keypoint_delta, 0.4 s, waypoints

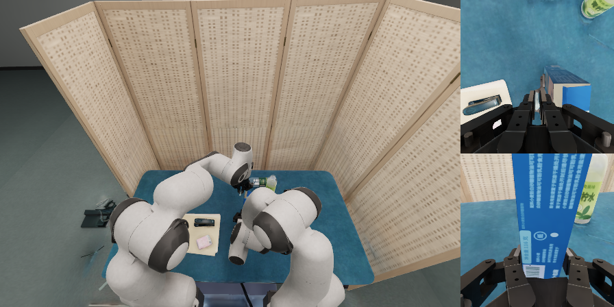R 80 1073 531, 21 40 89, 97 -1 -23, 45. L 41 885 563, 0 100 0, 97 0 -24, 6. Camera 1144, -1 73 69, 100 2 0

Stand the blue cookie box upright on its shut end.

R506502503545500489466501506 L498498498493501502505501499
